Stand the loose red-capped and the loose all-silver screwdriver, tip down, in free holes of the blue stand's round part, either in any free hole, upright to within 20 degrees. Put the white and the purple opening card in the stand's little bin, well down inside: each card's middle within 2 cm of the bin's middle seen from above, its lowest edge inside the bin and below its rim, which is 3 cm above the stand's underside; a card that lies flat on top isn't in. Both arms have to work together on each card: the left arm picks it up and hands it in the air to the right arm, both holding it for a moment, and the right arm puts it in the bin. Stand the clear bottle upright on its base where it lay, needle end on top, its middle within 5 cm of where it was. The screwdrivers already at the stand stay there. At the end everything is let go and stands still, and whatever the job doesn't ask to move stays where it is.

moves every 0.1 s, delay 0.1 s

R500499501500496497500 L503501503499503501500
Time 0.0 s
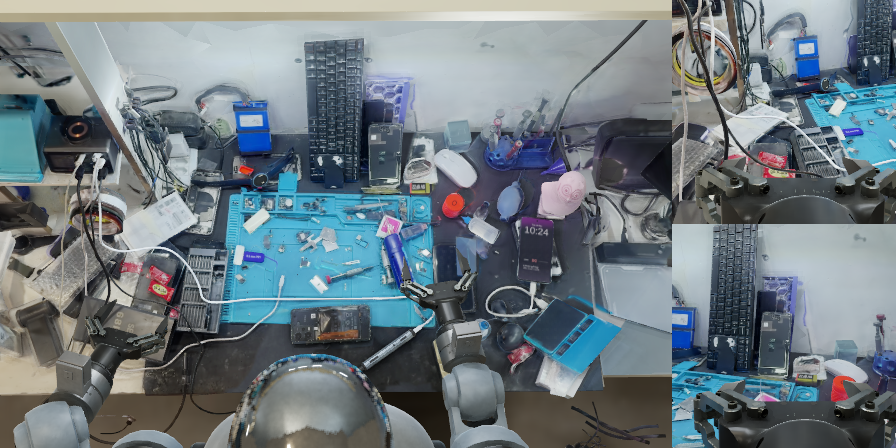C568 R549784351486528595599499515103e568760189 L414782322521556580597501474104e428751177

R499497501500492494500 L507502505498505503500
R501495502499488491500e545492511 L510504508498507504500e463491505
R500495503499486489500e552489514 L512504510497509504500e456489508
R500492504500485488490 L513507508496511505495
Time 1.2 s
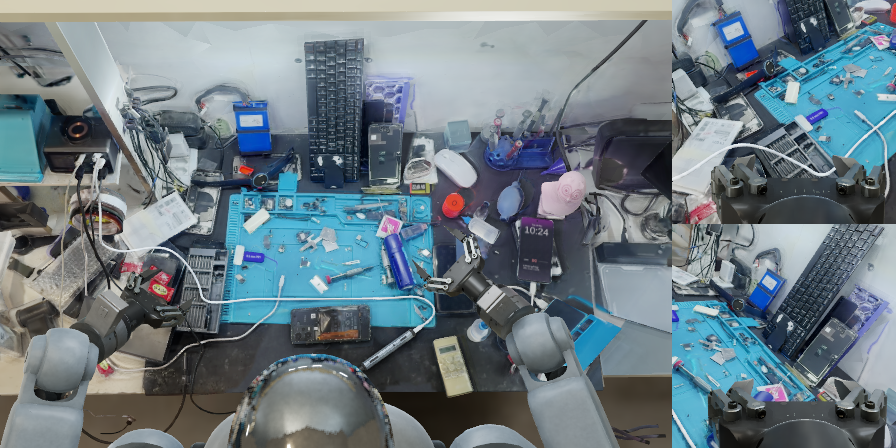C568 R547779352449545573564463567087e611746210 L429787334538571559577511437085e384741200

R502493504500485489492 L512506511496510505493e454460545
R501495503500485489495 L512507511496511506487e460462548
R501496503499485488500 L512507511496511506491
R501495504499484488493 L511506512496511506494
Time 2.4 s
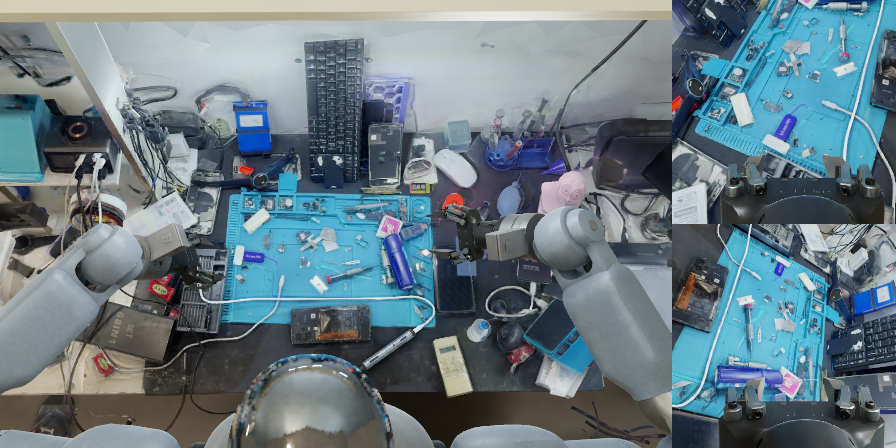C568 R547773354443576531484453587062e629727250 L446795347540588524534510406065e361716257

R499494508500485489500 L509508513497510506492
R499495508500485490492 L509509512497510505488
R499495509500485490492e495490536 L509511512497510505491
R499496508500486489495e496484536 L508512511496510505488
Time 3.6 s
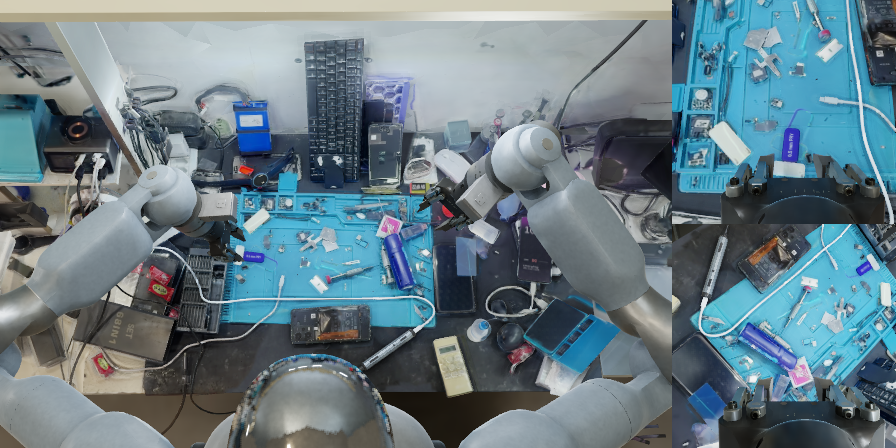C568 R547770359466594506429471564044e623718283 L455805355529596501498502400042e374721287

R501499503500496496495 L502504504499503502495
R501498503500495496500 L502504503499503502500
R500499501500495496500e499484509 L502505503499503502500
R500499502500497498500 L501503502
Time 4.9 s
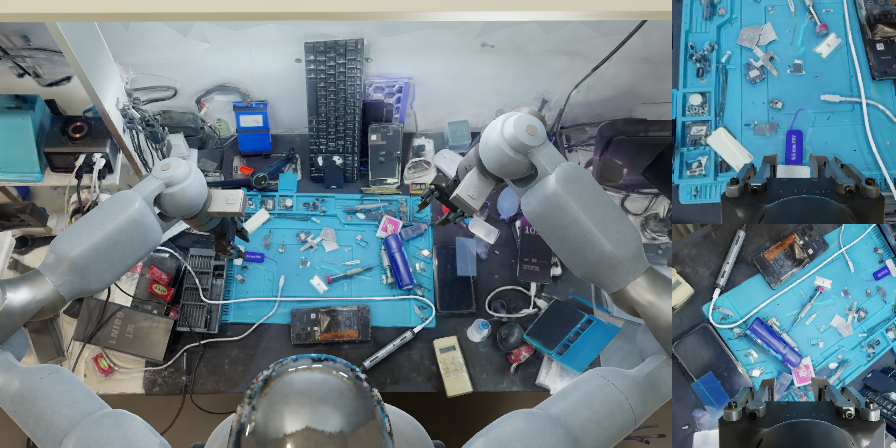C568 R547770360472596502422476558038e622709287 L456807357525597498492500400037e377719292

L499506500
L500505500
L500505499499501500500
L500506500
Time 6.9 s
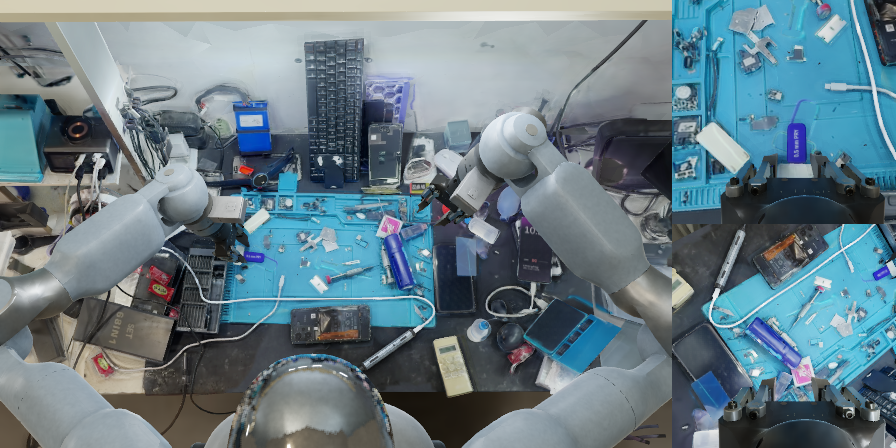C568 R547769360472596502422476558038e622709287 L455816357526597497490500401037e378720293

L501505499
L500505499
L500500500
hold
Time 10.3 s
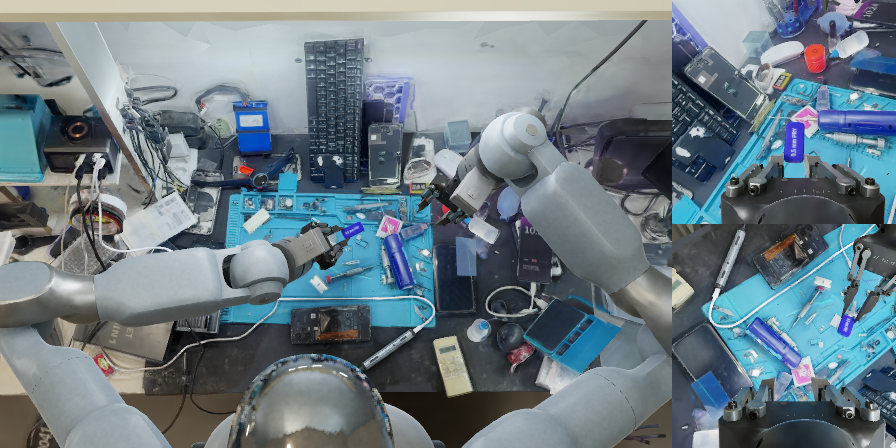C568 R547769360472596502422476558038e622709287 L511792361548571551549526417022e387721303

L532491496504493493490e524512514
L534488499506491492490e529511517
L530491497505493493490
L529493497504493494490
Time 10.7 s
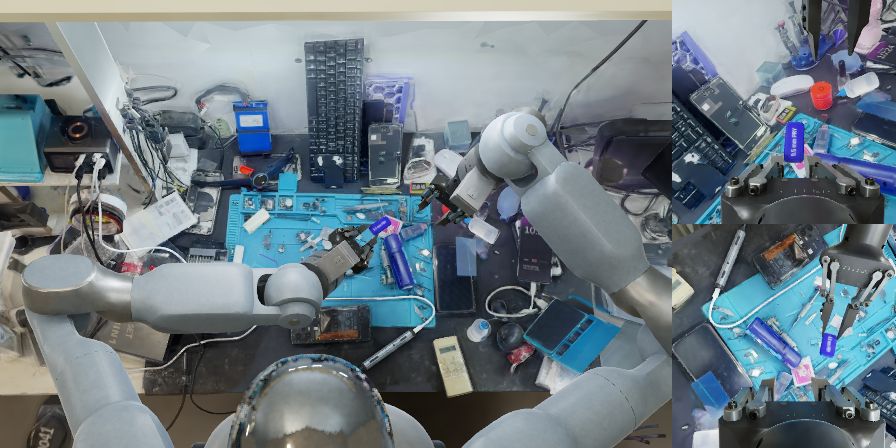C568 R547769360472596502422476558038e622709287 L524787361549561563562527426022e398728309

L527493500505492494490e532516510
L527492498504494494490e530511510
L516497500502495497490
L514497500502496497490
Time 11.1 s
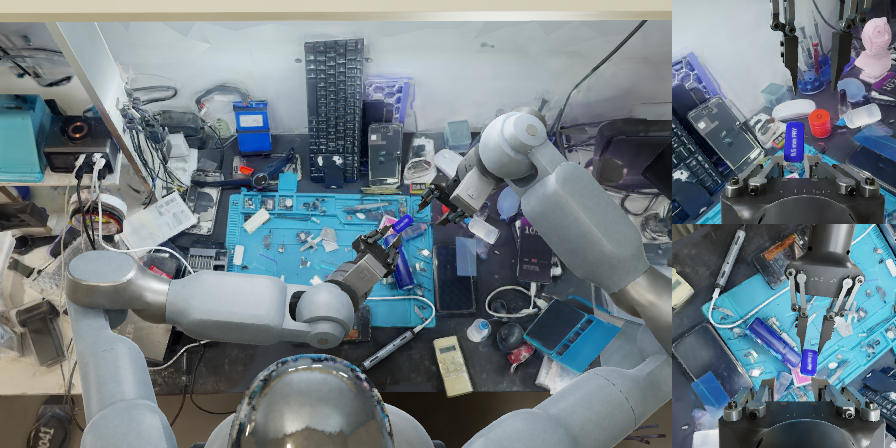C568 R547769360472596502422476558038e622709287 L535784360546553571571526434022e410734312

L512497501502496496490
L511497500502497497490
L508497501501497498490e512501504
L507497501501498498490e510499504
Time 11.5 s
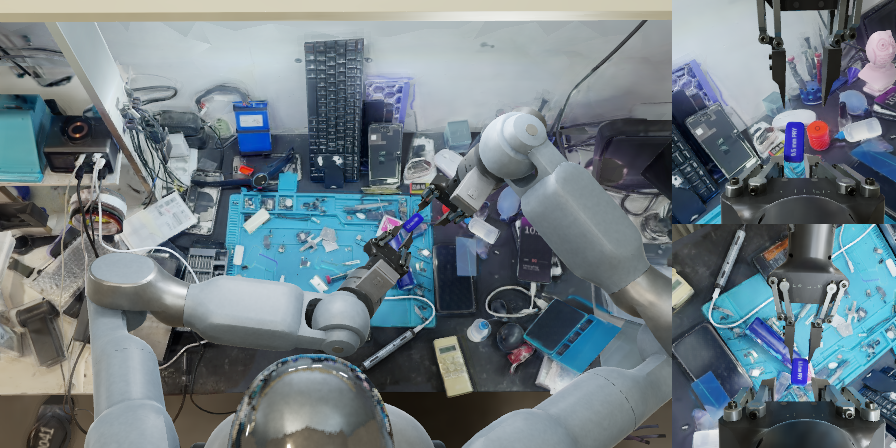C568 R547769360472596502422476558038e622709287 L540783361545549575575525439022e416738313

L506497501501498499490
L505499500501498499490
L506499500501498498490
L505499501
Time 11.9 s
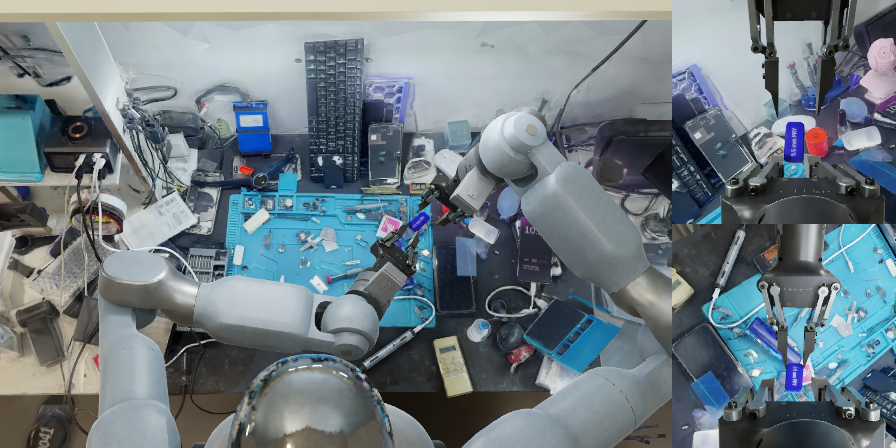C568 R547769360472596502422476558038e622709287 L542782361544547577577525441022e420739314

L504499500
hold
hold
hold
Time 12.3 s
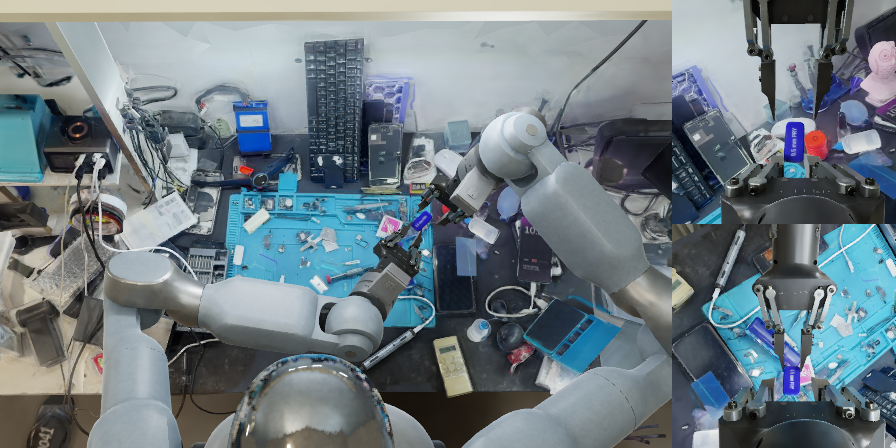C568 R547769360472596502422476558038e623709287 L543782361543546577578524442022e421739314

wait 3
R500505502500501501500
R501511504500502502500
R502515504500502502500
R502514504e503489498
R501511503500501501500e503485500
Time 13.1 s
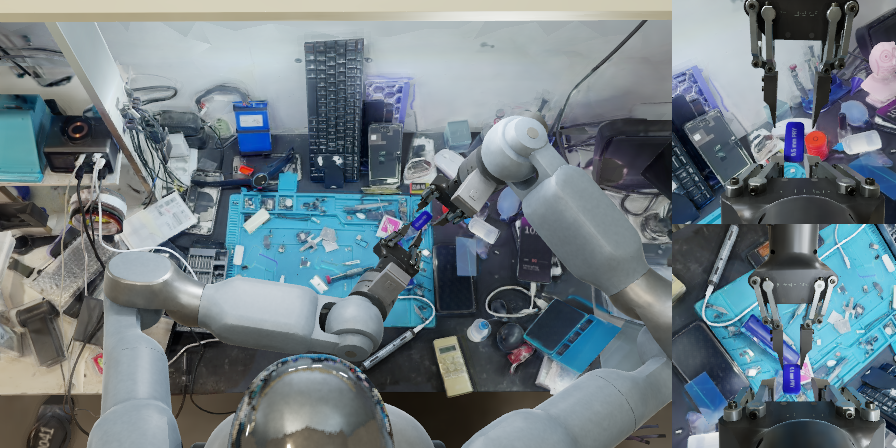C568 R546774361469595503424473559038e623709286 L543781361543546577578524442022e421740314

R502507504
R501505502
R500506502
R498507502e500493502
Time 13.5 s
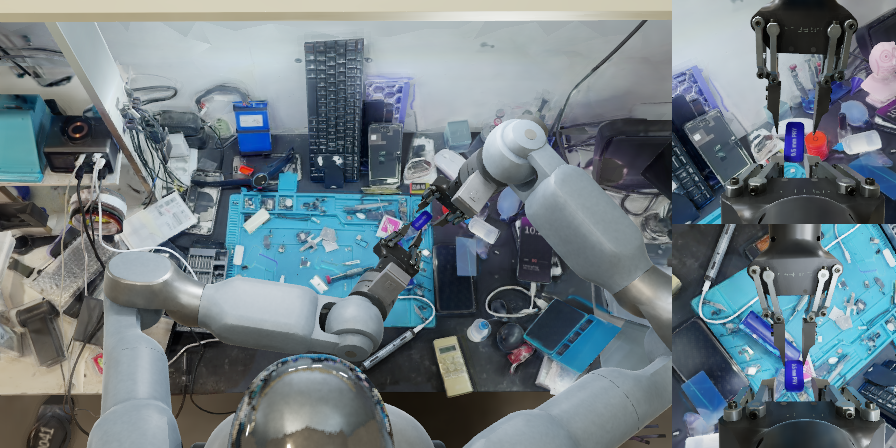C568 R547776363469595504425472560038e623706287 L543781361543546577578524442022e421740314

R497508501e500491503
R499505502
R499502501500500500474
R499501501500500500474
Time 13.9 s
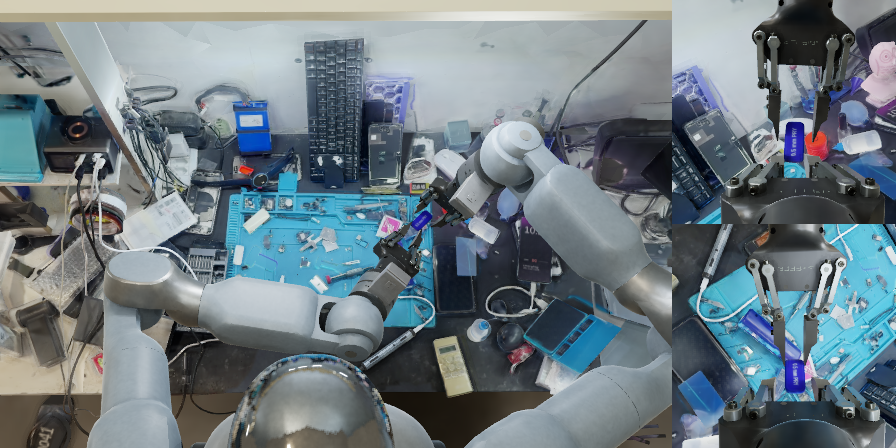C568 R547779363469595504425473560034e623704287 L543781361543546577578524442022e421740314

R499500500500500500483
R499500500500500500491
R499501500500500500491
R499501500500500500492
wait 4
L500500500500500499514
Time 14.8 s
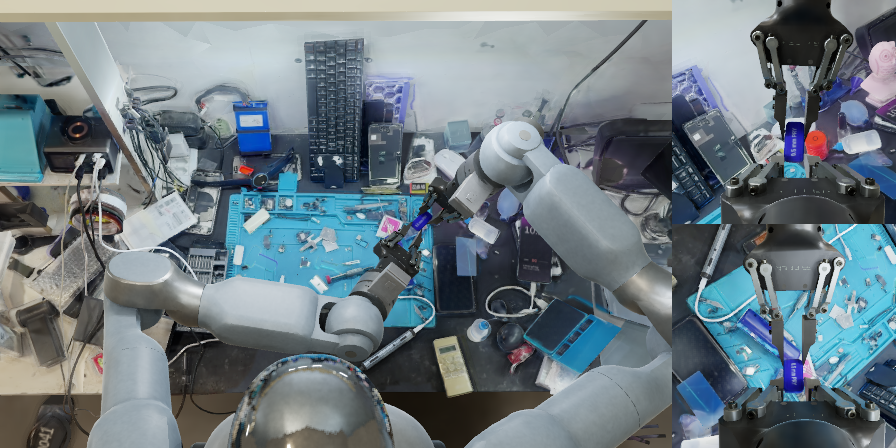C568 R547779363468595504425472560022e623704287 L543782361543546577578524442022e421740314

L500500500500500499510
L500500499500500500507
hold
hold
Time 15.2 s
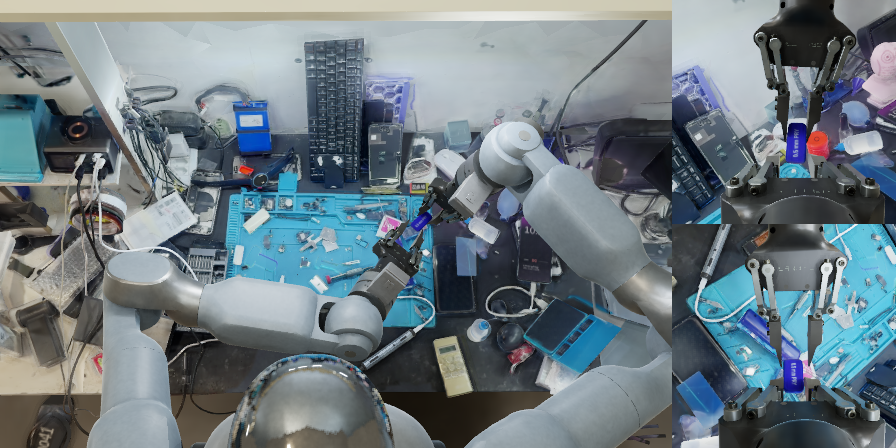C568 R546779363468595504425472560022e623704287 L543781361543546578578524442031e420739314

hold
R507500503501499499490 L493495490500502501500
R514500507502498498490 L486490480501503502500
R519500509503498498490 L480494487501509505500
R521500510503498497490 L479500495501515508500
R524500512503497497490e503490498 L473501505503515509500
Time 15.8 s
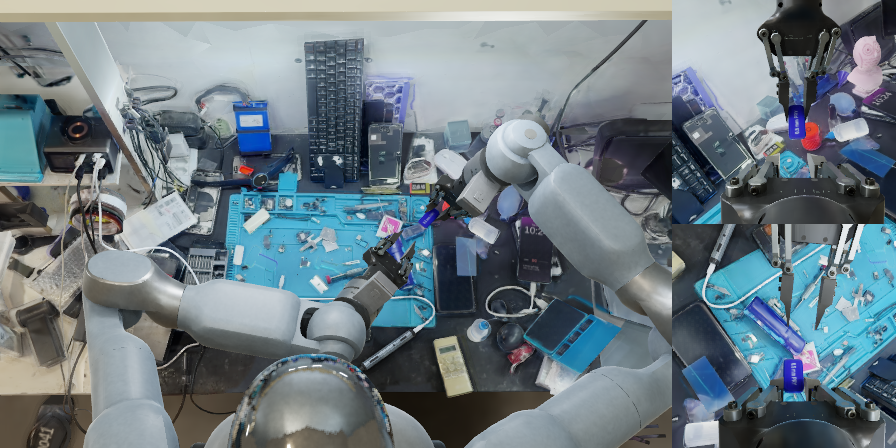C568 R551779366471595506422473556022e624704287 L537780356548549573570528435031e412734313

R527500514504496497490e503489497 L476503502502516509500
R532500515504497496490 L474504503502516510500
R530501514504497496490 L474502504503516510500
R529501515504497496490 L474504504502516510500e475453495
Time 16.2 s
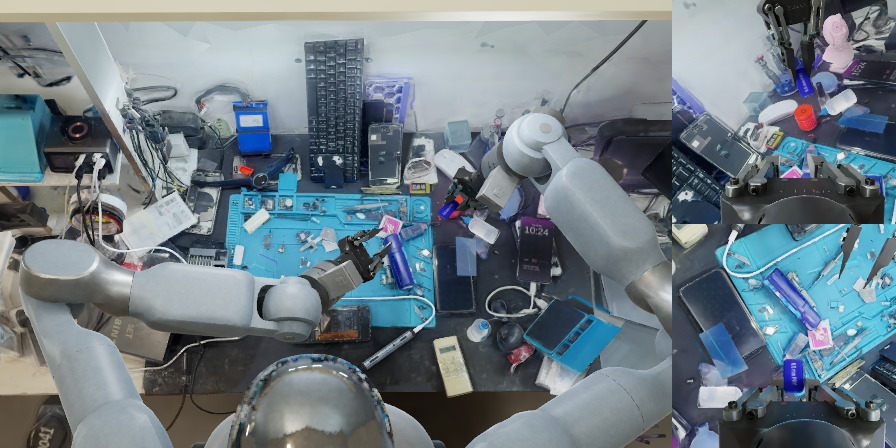C568 R562780371475596509417474549022e625701286 L528782356558554561548538421031e396718311

R529501514504497496490 L474504504502516510500e479455494
R529500515504496497490 L473503507503515509500
R530500514504496497490 L473505507502515509500
R531500515504497496490 L473505507502515510500
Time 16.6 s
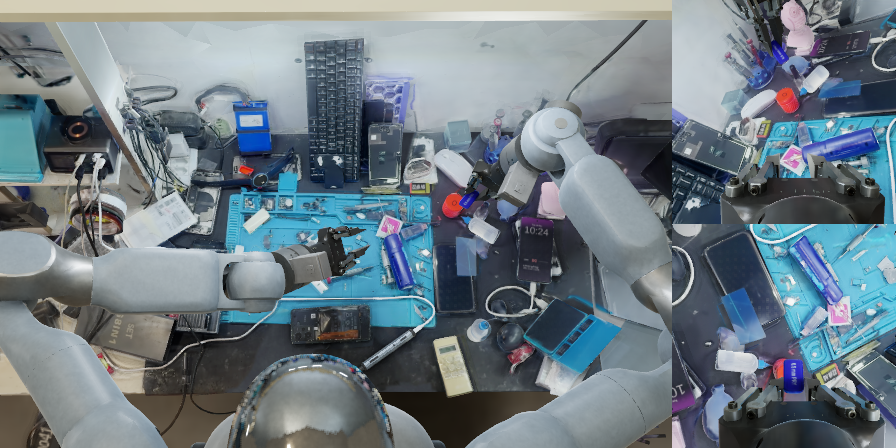C568 R573781377480597514412476542022e625701285 L518785355564561546520544413031e387702308

R529500514504497497490 L472504509503515510500
R528500514504497497490 L472504508503515510500
R530501514504497496490e495435507 L472505509502514510500
R534498514504496495490e485420513 L473504509502515509500
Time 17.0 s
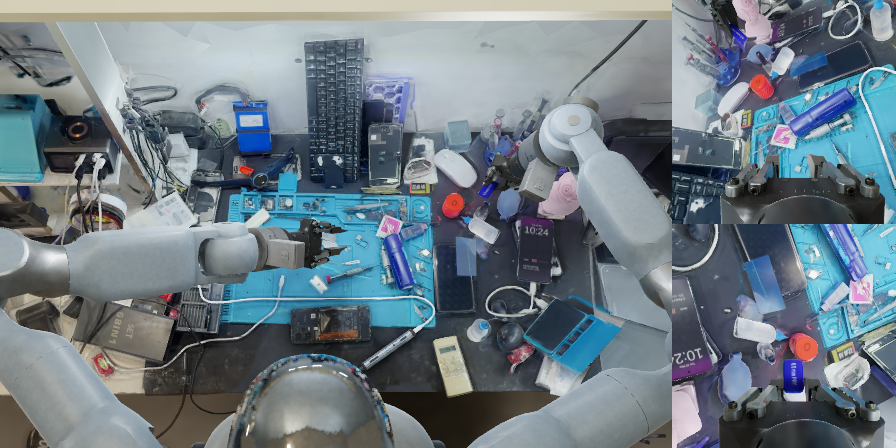C568 R583782383483597518409477535022e625694285 L508787356564570532492547412031e384691305

R538497516505495494490e480428515 L472504509502515509500e496488495
R545497517505496494490e480445513 L472505509502515510500e497491496
R544496516505497494490e484467510 L474504508503515509500
R535499515504497494490 L474503509503515509500
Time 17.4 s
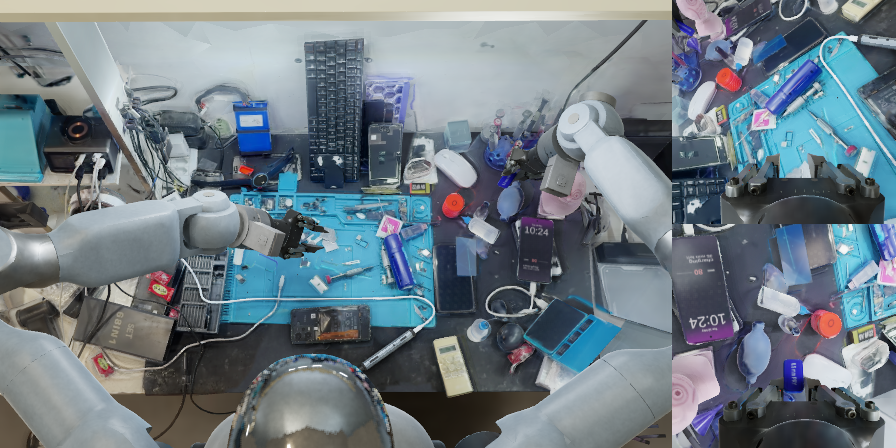C568 R595782389486596524406480527022e619672291 L497789356560578518465546419031e383685304

R529501515504496496490 L473505507502515510500
R525504515504496497490 L474504508502515510500
R526506514503497496490 L473504508502515509500
R521506515503497496490e490499512 L473504508502515509500e504497503
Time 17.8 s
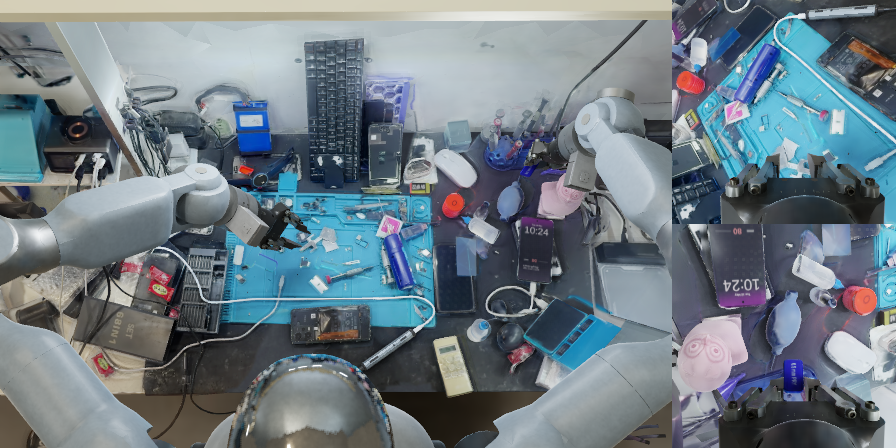C568 R606783396491595529403485520022e616670293 L487791357552585506440541431031e385681305

R520506516504497497490e488497513 L473505508502515510500e505499504
R520507516504496496490 L476505507502515509500
R519510516503497496490 L476506506502515509500
R514511517503497496490 L475507506502516509500
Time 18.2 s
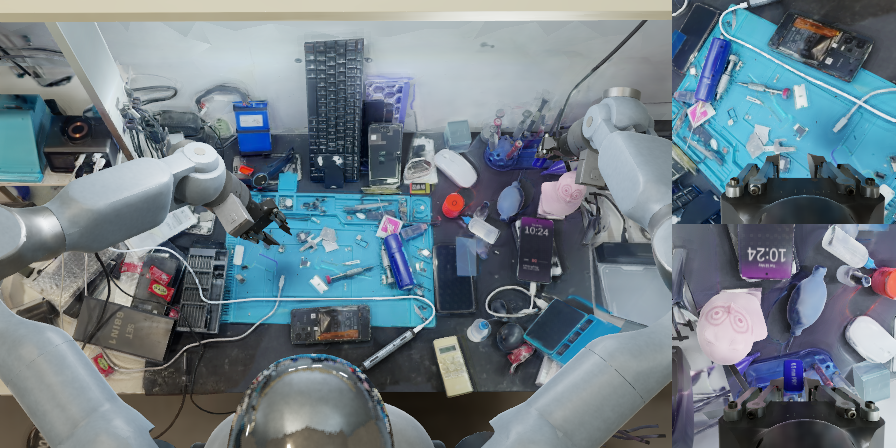C568 R613786402494594533402489513022e612671298 L476794358540592497420532449031e388679308

R514511518504496496490 L476508505502516509500
R511512518504496497490e485506517 L475510505502515510500
R510514518504497497490e483507519 L476511504502515510500
R510514518503497496490 L477512504502516509500e506506506
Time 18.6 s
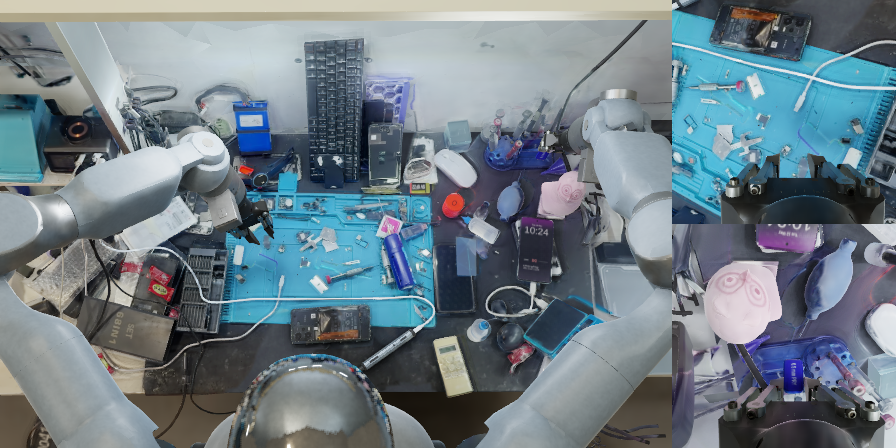C568 R617791410496592538401493507022e608675304 L466798359525596491407521471031e393678311

R510515517503497497490 L478513503502515509500e505509506
R507509511502498498490 L489508502501508505500
R505507508501499498490 L492506501501508504500
R503506511502499498490 L488507502501510505500
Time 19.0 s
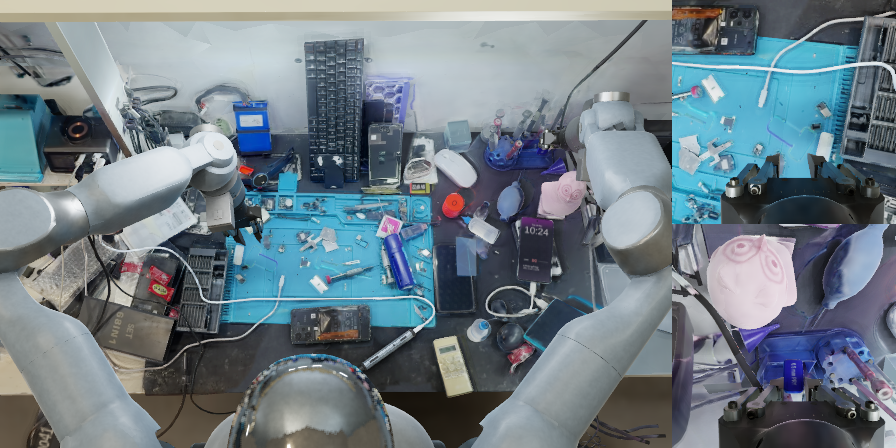C568 R620796415498591541400496503022e604680309 L459802359512599489401511490031e395680313

R502507510502498499490 L489508500500508505500
R503504506 L491506501501505504500
R503503506501500499490e492503507 L492505501501505503500
R502504507501499499490e491502507 L493505500500505503500
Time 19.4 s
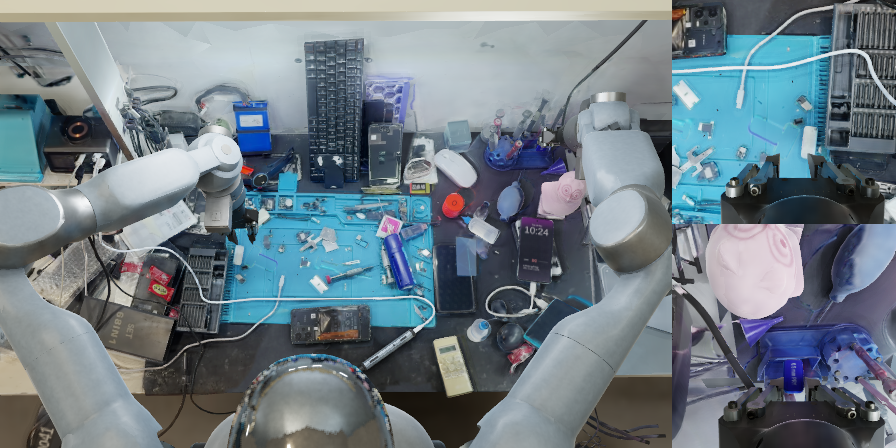C568 R621798419498590543400498501022e602683312 L455805360505599490400505501031e397680315

R502504505 L495504499500504502500
R505504504501500499490 L494503501500504502500
R503503505502500499490 L494504500500504502500
R501504504501499499490 L494504501500503502500e507495503
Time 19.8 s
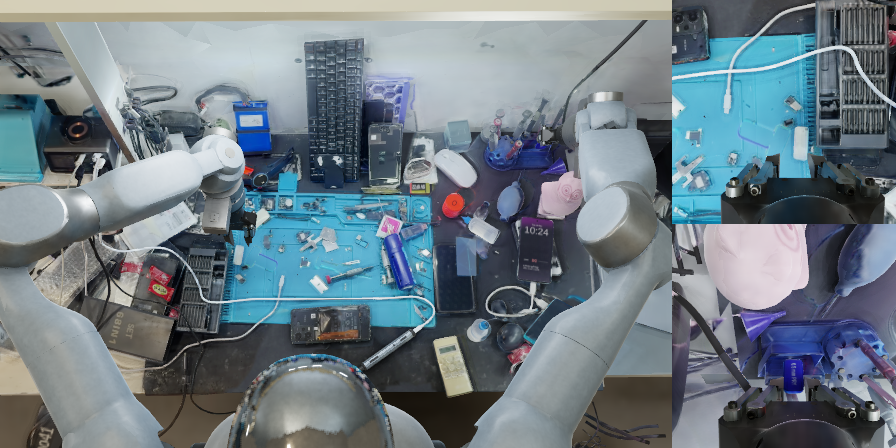C568 R621800421499590544400499499022e599685314 L453806359501599490400502507031e398681315

R501503503 L496503500500502502500e508493503
R501501502 L496500503
L499499502
L499499502
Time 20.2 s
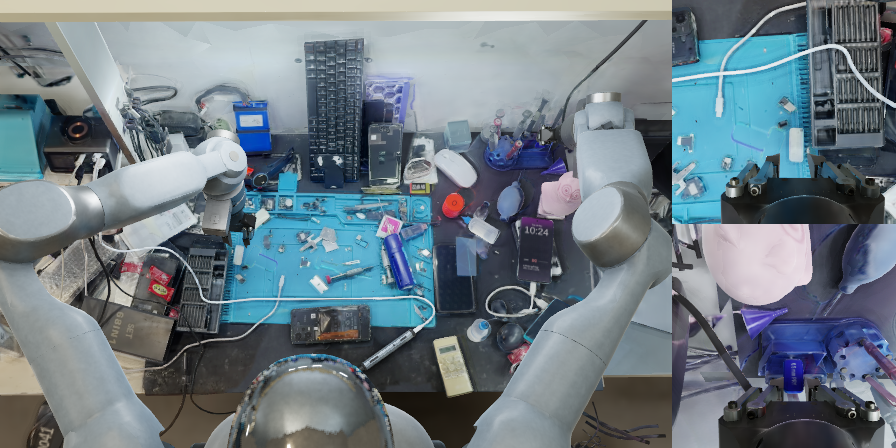C568 R621801422499589545400500498022e598687314 L452808359499599489401500510031e400680316

L499499502
hold
R501502502 L499502502
R502503503 L499505502
R503502504 L499507501
R503501503 L500505500
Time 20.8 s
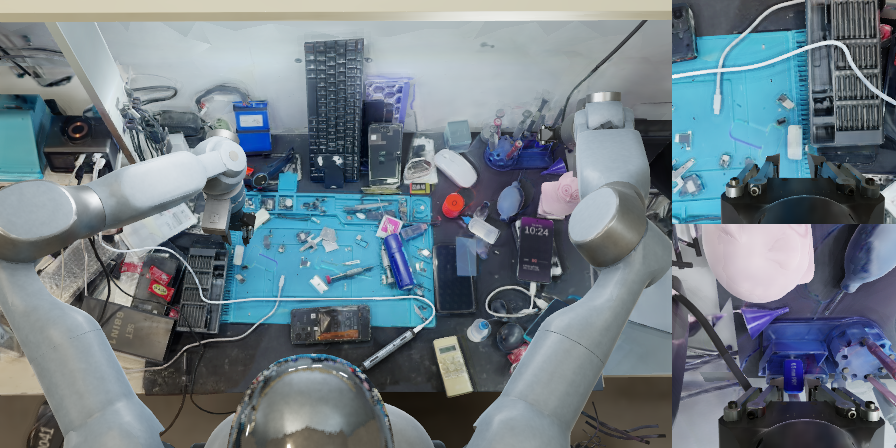C568 R622801423499590545400500498022e598688315 L451808360499599490401500510031e400680316

R501502502 L500505501
R500504500 L500506501e507496503
R500505500 L499507501e508495504
R500504500 L498503502
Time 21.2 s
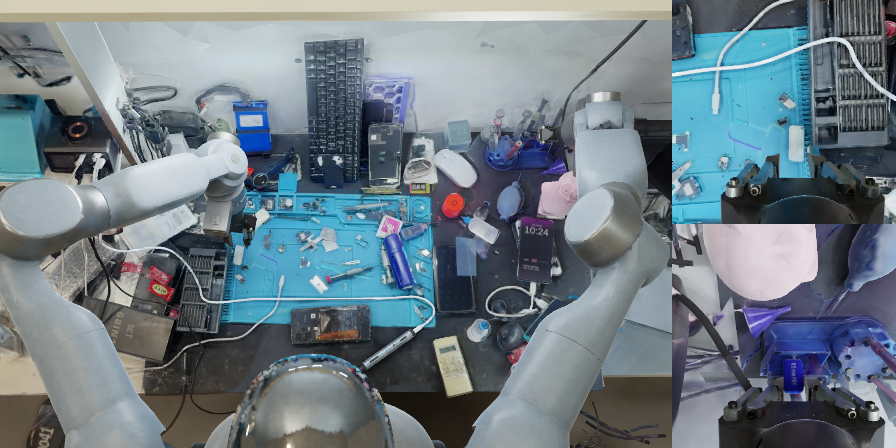C568 R622803423499590545400500498022e597690315 L451811360499599489401500510031e402680317

R499503500 L498503503500501500500
R499504500 L500505502
R500505499 L500507501
R500504500 L501505500e507496503
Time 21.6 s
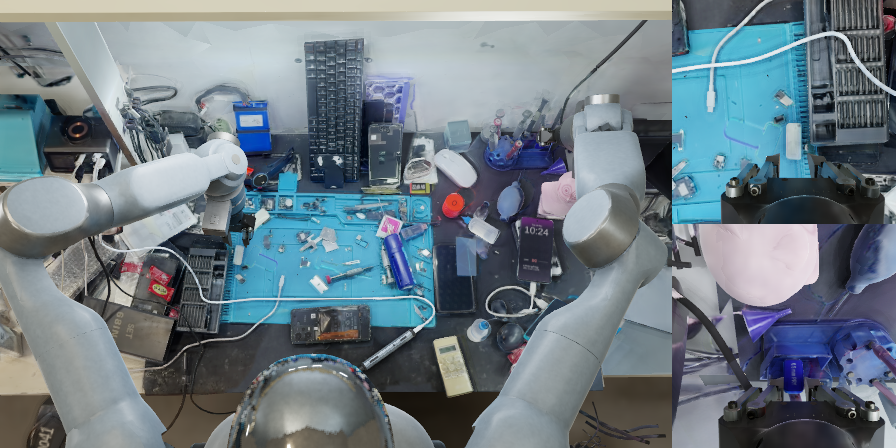C568 R622804423499590544400500498022e597691316 L451812361498599490401500511031e403680318

R500503500e496500503 L501504501e508494503
R499505500e495500503 L499504502
R501505499 L498504502
R500505499 L499505501
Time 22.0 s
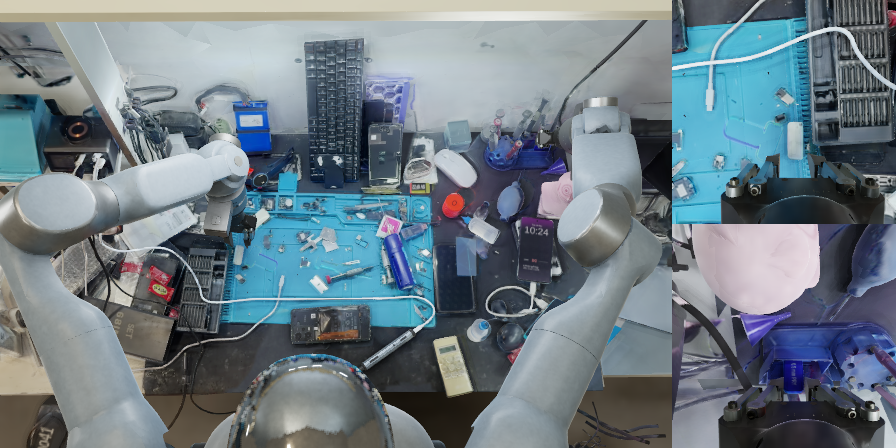C568 R622806423499590545400500498022e596692316 L451814361499599490401500511031e405680319

R500506499 L500506500
R500506499 L500506500e508496503
R500503500 L500504500e509494503
L498502502
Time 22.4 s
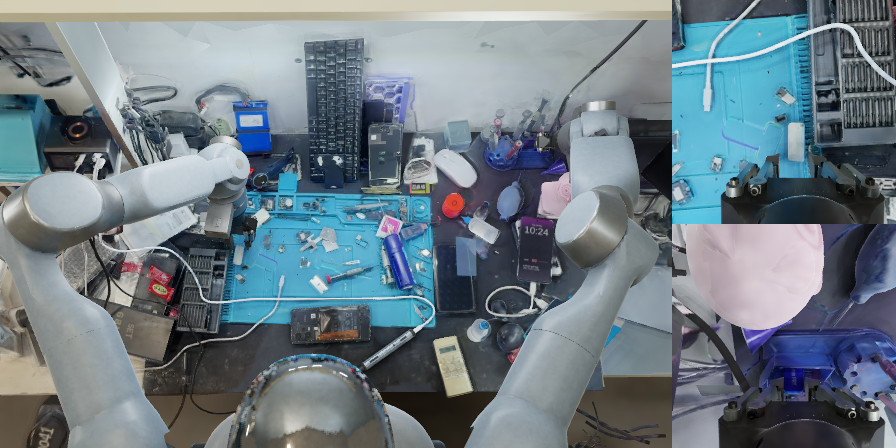C568 R622808422499590544400500498022e595693317 L451816361499599489401500511031e407680320

R499499502 L499503501
L499503501
R500500500 L500500500
hold
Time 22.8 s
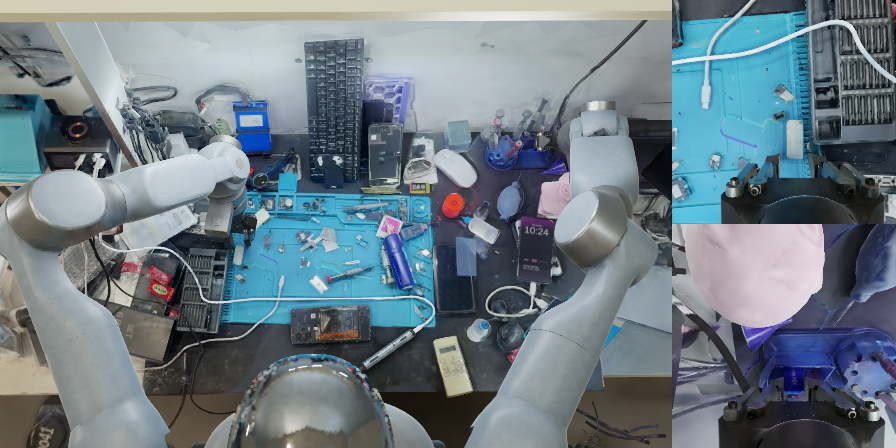C568 R622808423499590545400500498022e595694317 L451816362499599490401500511031e408679320

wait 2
R500500500500500500514 L500500500500500500479
R500500500500500500510 L500500500500500500479
R500500500500500500506 L500500500500500500485
L500500500500500500492
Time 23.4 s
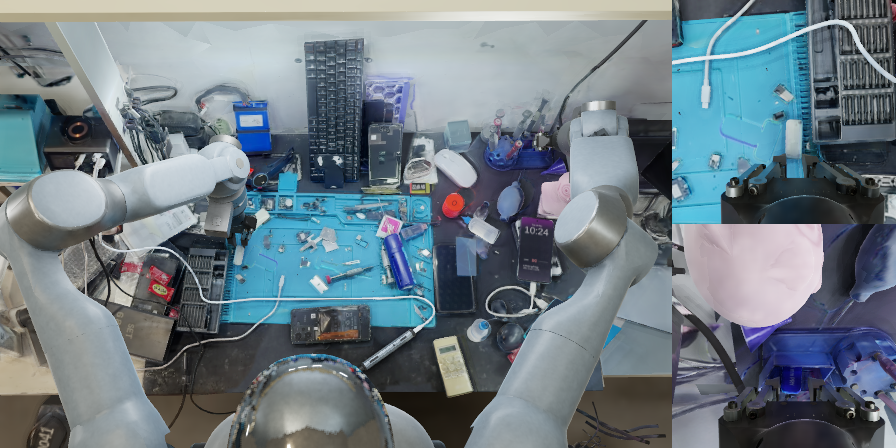C568 R622808423499589545400500498030e595694317 L451816362499599490401500511018e408679320

L500500500500500500493
L500500500500500500493
R500493497 L500493500
R500487493 L500485500
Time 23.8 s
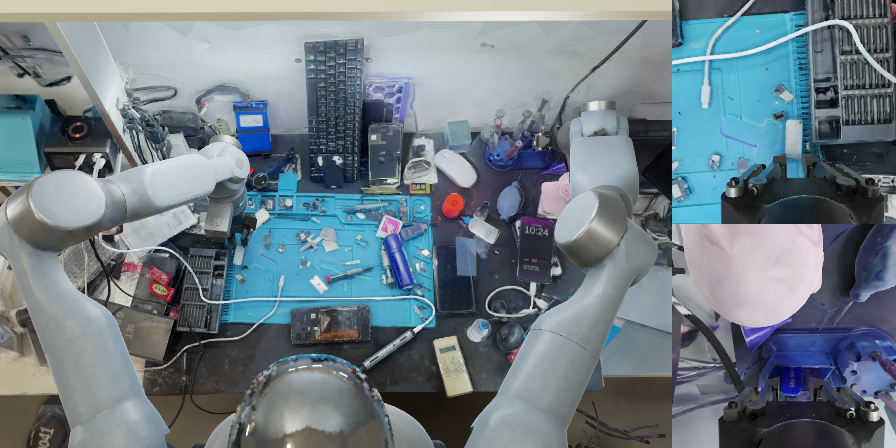C568 R622808422499590545400499498030e596692316 L451816362499599489401500511018e408679320

R501481490 L506479500500497498490
R499480488499501500500 L511479499499494497490
R497477485499502501500 L520484500498489494490
R495475483499503502500 L526488501497486492490
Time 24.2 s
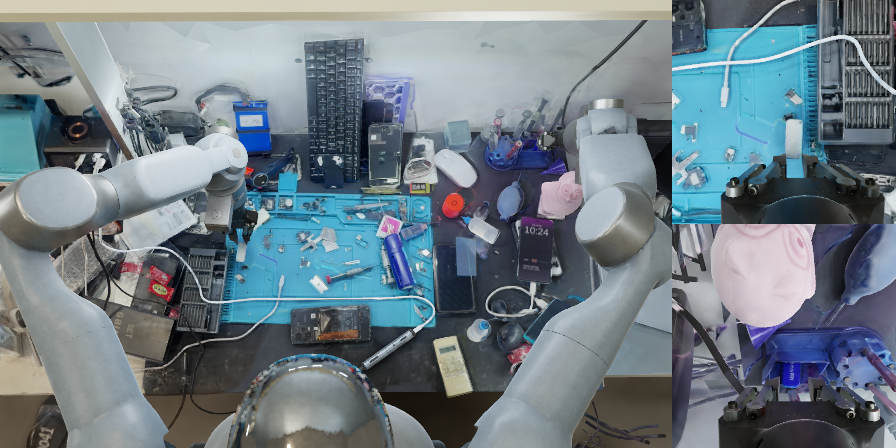C568 R622800418499590544400499500030e599683313 L455809361503599488400504504018e407675319

R492476478498506503500 L526491501497485492490
R487478476496507504500 L527491502498484492490
R484479474496508505500 L527491502498484492490
R485479475497509505500 L527491500497484492490
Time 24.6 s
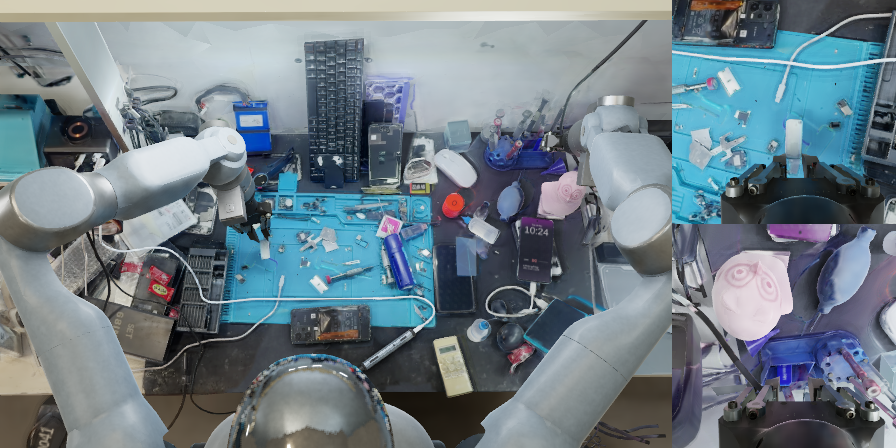C568 R619790410499591541401495509030e604670306 L466805361518597486403515480018e406674318

R483481473496509506500 L528492499497484492490
R481482474496509506500e501474485 L528492498497485492490e487513496
R479484476496509505500e498475487 L528492497497485492490e485515496
R478485476495509504500 L529492497496484491490
